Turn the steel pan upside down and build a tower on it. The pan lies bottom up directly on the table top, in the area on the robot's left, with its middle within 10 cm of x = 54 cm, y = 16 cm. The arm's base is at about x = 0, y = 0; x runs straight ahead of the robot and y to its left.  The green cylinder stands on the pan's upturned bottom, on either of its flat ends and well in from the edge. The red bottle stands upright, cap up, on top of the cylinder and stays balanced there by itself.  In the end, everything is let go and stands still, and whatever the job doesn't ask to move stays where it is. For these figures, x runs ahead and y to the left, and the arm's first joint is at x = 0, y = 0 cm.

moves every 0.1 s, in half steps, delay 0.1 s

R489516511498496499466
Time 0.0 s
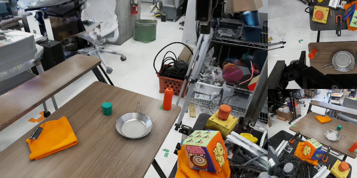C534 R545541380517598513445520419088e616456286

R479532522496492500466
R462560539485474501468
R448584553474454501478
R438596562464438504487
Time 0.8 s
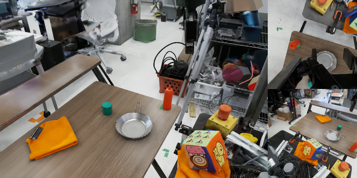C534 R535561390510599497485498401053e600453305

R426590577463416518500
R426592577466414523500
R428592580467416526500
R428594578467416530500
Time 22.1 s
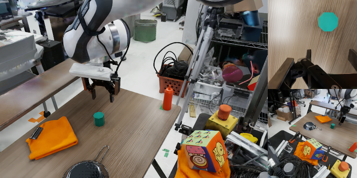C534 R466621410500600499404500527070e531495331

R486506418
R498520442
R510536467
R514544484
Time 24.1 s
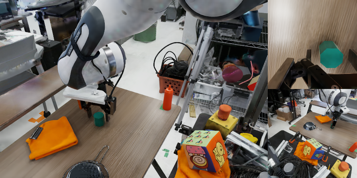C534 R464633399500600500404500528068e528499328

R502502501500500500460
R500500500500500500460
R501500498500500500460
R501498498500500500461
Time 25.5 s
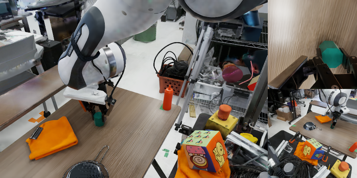C534 R463633399500600500404500528038e528498327

R499416412
R503418367
R507426338
R514444326
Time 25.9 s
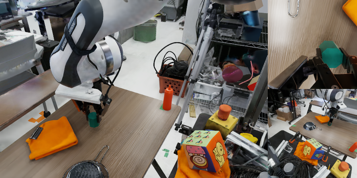C534 R460625387498600499404499527038e530491321

R518460325502504494490
R522474338504504495490
R523482348503504497490
R522490374503504497490
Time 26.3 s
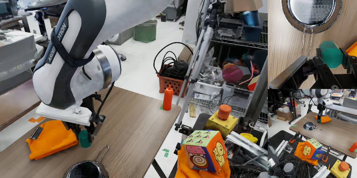C534 R458622360499600499404499526038e533483308

R520496394503504497490
R515500425503506497490
R512506445503506499490
R511508466
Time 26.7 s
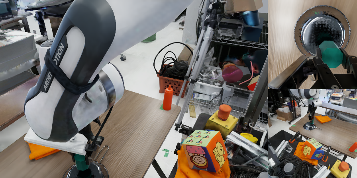C534 R459623343500600499404500526038e535480300

R508512479
R506512489
R503512497
R500510500
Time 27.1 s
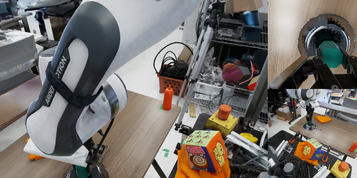C534 R461626339500600500403500526038e535480299

R499506502
R497504501
hold
hold
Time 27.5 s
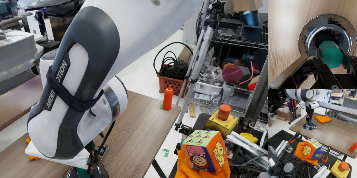C534 R461627339500600500403500526038e535480299

hold
hold
hold
hold
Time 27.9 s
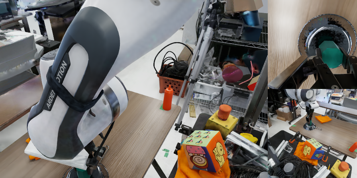C534 R461627339500600500404500528038e535480299

hold
hold
hold
hold
hold
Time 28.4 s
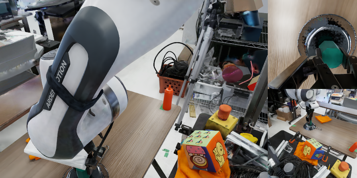C534 R461627339500600500404500529038e535481299

hold
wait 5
R502498501501500498534
R502498501500500500534
R502498501500500500534
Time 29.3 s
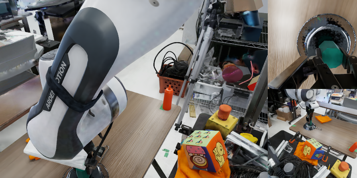C534 R460627340500600500404500528041e534481299

R503498499498500499528
R503498499498500499519
R503498499498500499510
hold
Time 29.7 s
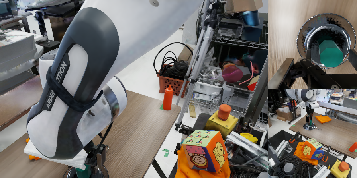C534 R460627340500600500404500529071e534481299

hold
hold
hold
hold
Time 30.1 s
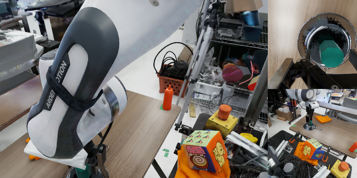C534 R461627340500600500404500529072e534481299

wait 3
R505478504
R509460510
R538440542
R567428572
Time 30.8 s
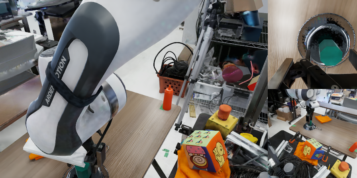C534 R460625340500600500404500529072e536479300

R598430598
R618436612
R627446616
R629452612
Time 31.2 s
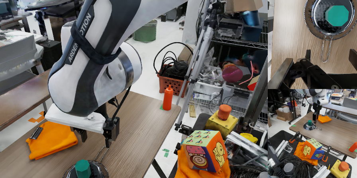C534 R471616357500600500405500530072e542473305

R626460609
R623464606
R620468607
R618472608
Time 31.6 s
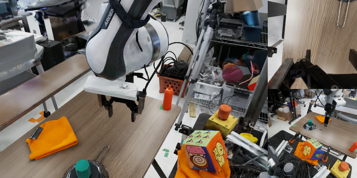C534 R489610376500600500405500530072e550468313

R617474610
R616476612
R614480613
R613482615
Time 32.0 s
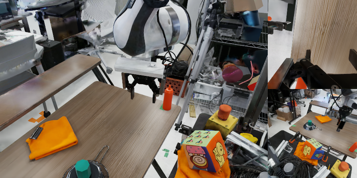C534 R507607395500600499405500530072e555466320

R604486611e526502550
R597488611e519508552
R581496598
R566506587
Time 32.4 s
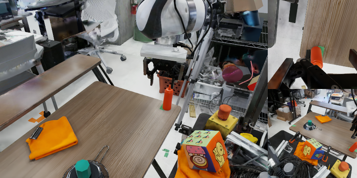C534 R524604412499600499405499530072e559466327

R541520562501496496500
R523534543501496496500
R504534525
R494528515
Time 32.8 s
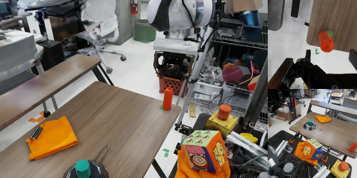C534 R532605421499600499405500530072e561467332

R491518512
R491512512
R494508511
R497508509
